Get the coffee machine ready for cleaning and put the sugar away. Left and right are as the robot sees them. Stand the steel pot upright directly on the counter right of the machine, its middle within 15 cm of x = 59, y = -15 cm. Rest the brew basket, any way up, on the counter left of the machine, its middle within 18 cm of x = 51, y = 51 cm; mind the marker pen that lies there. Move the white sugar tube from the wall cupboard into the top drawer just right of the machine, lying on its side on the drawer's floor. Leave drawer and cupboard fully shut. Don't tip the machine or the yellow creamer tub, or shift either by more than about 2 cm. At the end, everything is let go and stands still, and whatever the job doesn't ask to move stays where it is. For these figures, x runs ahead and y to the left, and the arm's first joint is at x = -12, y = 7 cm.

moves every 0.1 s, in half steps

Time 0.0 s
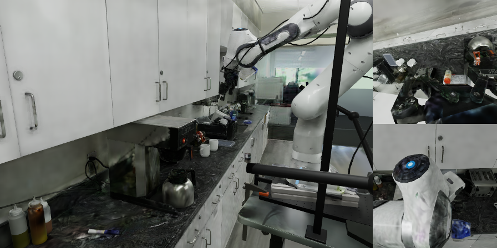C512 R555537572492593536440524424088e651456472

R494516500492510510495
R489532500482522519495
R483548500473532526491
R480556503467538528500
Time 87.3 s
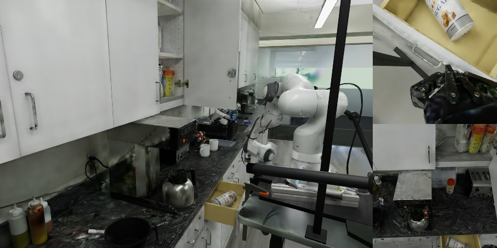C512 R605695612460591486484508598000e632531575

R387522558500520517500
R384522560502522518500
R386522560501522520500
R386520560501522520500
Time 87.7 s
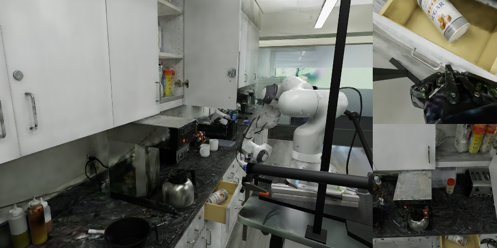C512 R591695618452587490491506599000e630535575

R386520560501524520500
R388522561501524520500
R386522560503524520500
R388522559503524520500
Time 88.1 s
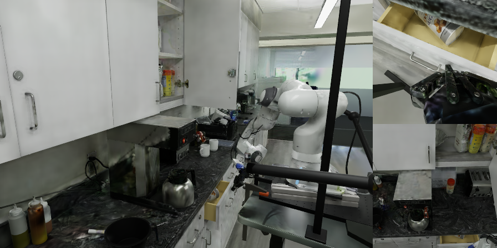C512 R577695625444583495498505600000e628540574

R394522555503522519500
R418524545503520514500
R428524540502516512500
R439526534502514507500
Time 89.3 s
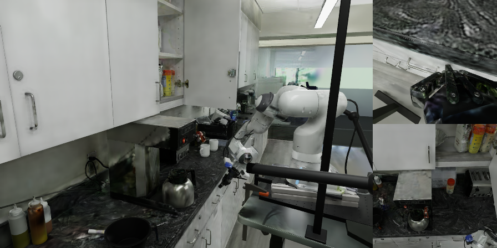C512 R559694634436577504509503600000e622548573

R471526514501506503500
R470524512501506503500
R470522512501506503500
R470522510501506503500e461530489
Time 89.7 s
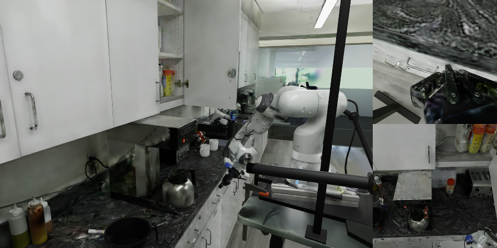C512 R559695634436576504510503599000e622549573

R470522510e461528489
R470522510
R468520509
R468518509
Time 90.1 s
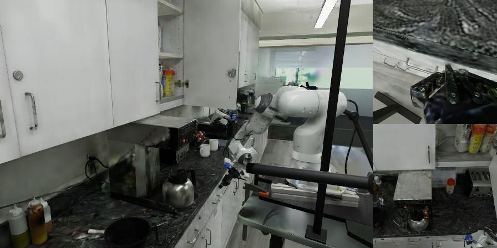C512 R559695635436577505511503599000e621549573

R469516507
R469516507
R502492494
R537468482503498503500
R550428488504490506500
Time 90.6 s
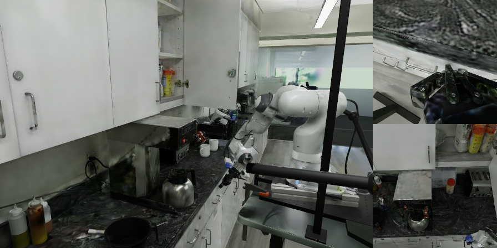C512 R561694635436576505510502599000e622547573

R563392493504482506500
R555366502503476508500
R548354504504470506500
R537354504503466503500
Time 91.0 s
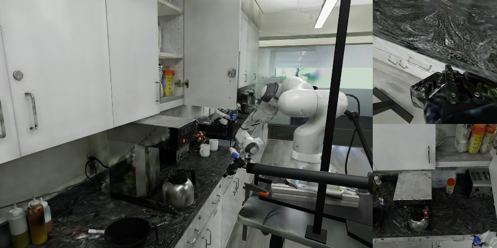C512 R568675641431572503500497600000e629532575

R530360501504464501500
R525366503504464501500
R524370505504466501500
R522370509504468501500
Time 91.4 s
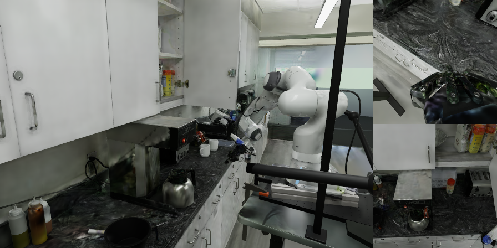C512 R570653645429570494483491598000e631517573

R521370513503470503500
R518370516503472503500
R514370519503474503500
R511370521503476503500
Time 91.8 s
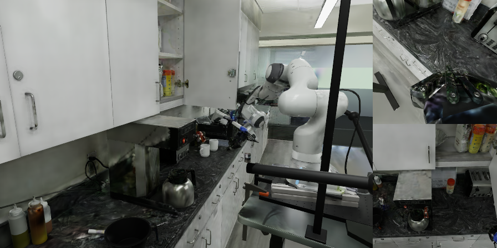C512 R572631649428568487469486594000e633506571

R507370526504478506500
R504370527504478506500
R502370529506478507500
R497368529506480507500
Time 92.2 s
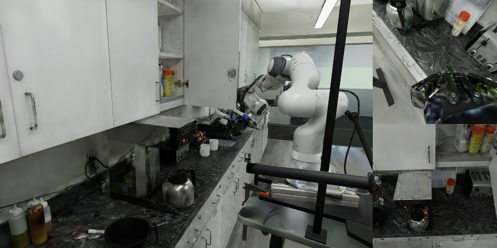C512 R573610653427566481459480589000e634498567

R495368528508480507500
R492366527509482510500
R490364526509482510500
R488364525509482510500
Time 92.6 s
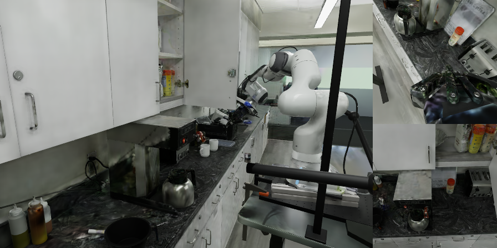C512 R572588657426563477452473583000e634492565

R488364525511480511500
R483362521511480511500
R480364518510482513500
R471368503510482513500
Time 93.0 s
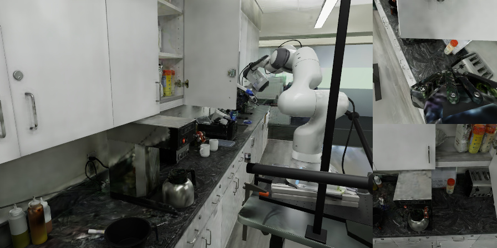C512 R571566659425561474446465577000e634488562

R461374489511484511500
R452416468508488507500
R444454450507494505500
R448486445505498504500
